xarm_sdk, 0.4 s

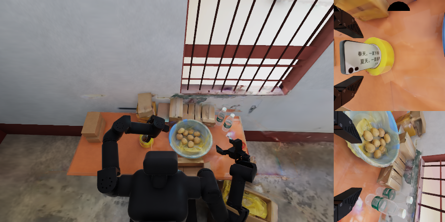R 374 -433 175, 74 35 -58, 41 -91 -3, 108. L 463 138 104, 4 45 -89, -99 13 2, 97. Camera -191 -43 1388, 57 1 -82, 1 -100 -1
right.set_servo_cartesian([374.1, -432.7, 174.9, -177.5, -54.7, 22.1])
right.set_gripper_position(850)
left.set_servo_cartesian([463.1, 138.0, 103.6, 178.9, 26.8, -97.8])
left.set_gripper_position(762)

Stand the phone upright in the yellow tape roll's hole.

left.set_servo_cartesian([463.0, 127.4, 140.3, 179.2, 26.7, -97.5])
left.set_gripper_position(764)
